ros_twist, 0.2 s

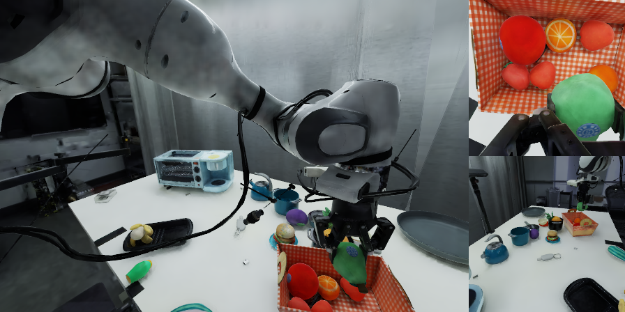R 525 -349 180, -2 0 -100, 54 -84 -1, 53. Camera 144 -400 515, 71 65 -29, 66 -75 -7

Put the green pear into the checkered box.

twist: {linear: {x: 0.004, y: -0.013, z: -0.111}, angular: {x: 0.00, y: -0.01, z: -0.17}}
gripper: {position: 0.013}
